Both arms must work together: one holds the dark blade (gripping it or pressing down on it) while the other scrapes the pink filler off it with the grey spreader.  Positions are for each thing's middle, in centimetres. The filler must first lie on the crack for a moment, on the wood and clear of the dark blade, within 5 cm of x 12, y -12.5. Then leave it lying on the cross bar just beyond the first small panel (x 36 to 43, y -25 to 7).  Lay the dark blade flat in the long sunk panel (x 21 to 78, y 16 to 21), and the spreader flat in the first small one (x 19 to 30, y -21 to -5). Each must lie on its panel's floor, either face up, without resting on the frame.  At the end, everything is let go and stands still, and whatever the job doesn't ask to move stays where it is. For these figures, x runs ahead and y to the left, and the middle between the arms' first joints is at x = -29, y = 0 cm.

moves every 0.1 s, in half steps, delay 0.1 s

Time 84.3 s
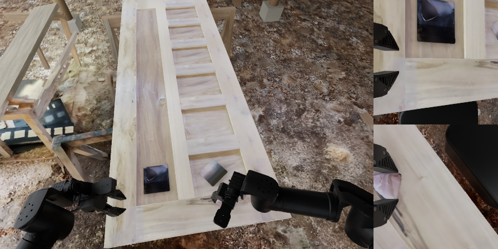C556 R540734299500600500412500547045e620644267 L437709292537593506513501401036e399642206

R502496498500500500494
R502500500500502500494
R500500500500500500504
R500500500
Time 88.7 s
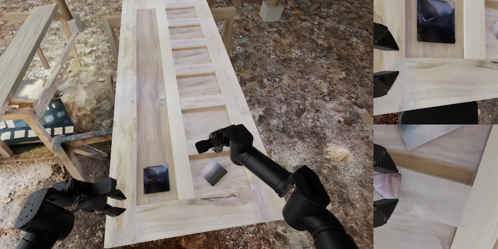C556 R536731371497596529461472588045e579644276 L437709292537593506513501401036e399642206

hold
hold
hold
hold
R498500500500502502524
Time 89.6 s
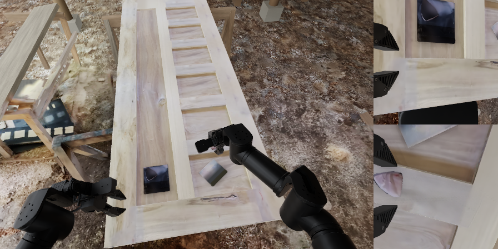C556 R536731371497596529462472588068e578643276 L437709292537593506513501401036e399642206

hold
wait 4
R500492498
R500484498
R505460491
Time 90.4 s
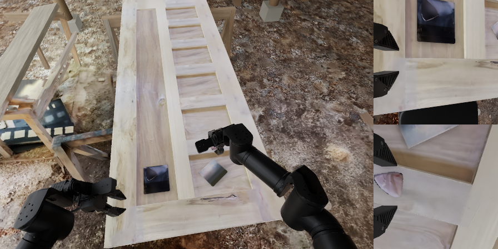C556 R536729371497596529462472588068e582643277 L437709292537593506513501401036e399642206

R510438483
R519420476
R524414467
R521426472
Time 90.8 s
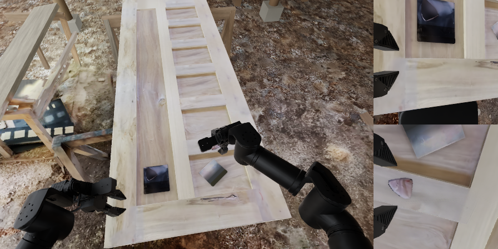C556 R541716365497596528462473589068e594641277 L437709292537593506513501401036e399642206

R515440478
R507468489
R502486500
hold
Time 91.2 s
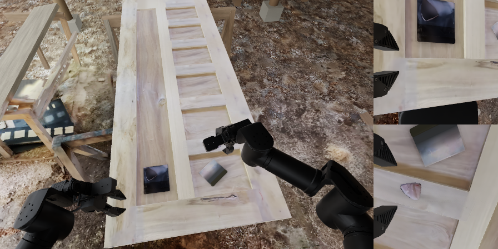C556 R543708362496596529462472588068e602639276 L437709292537593506513501401036e399642206

hold
hold
hold
hold
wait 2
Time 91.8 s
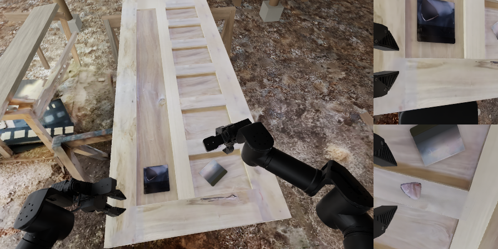C556 R543708362496596529462472588068e602638276 L437709292537593506513501401036e399642206

hold
hold
hold
hold
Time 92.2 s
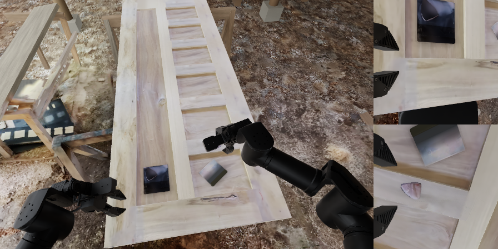C556 R543708362496596529462472588068e602638276 L437709292537593506513501401036e399642206

hold
hold
hold
hold
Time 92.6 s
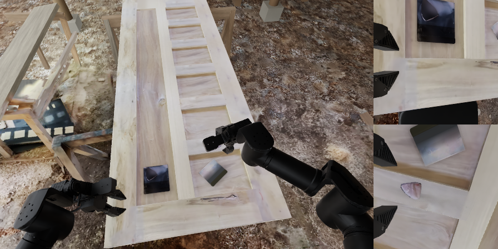C556 R543708362496596529462472588068e602638276 L437709292537593506513501401036e399642206

done
